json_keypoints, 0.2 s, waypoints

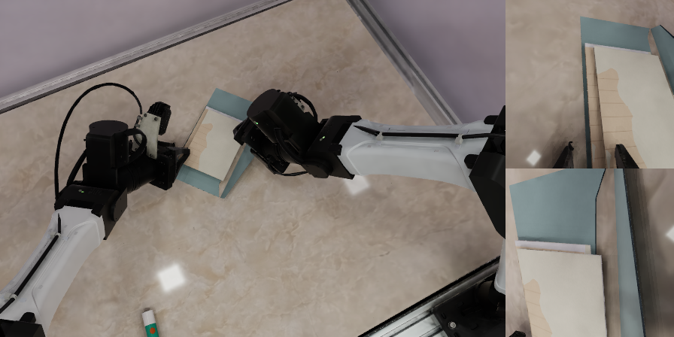R 450 -155 46, 59 22 -77, -64 -45 -62, 61. L 500 -21 22, 32 -72 -62, -78 -57 26, 32. Camera 147 1 766, 32 -17 -93, -45 -90 1
{"right": {"points": [379.1, -182.1, 138.6, 476.5, -136.9, 71.2, 424.5, -173.5, 20.6]}, "left": {"points": [461.9, 65.3, 96.3, 480.1, -35.4, 28.5, 520.6, -5.9, 15.3]}}

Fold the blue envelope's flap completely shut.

{"right": {"points": [387.9, -171.5, 154.2, 481.9, -130.1, 83.3, 437.5, -159.9, 40.3]}, "left": {"points": [460.4, 63.8, 96.6, 478.7, -37.1, 29.2, 518.8, -8.0, 16.1]}}
